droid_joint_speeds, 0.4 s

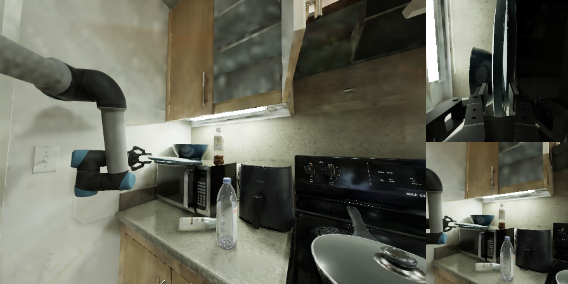R joints -147 -5 81 -253 -141 93, 602 320 315, 95 -31 -4, -3 2 -100, 30. Camera 72 -346 370, 90 44 6, 44 -90 1

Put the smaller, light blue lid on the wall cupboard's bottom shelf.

[-0.03, 0.00, -0.01, 0.03, 0.03, 0.00, 1.00]
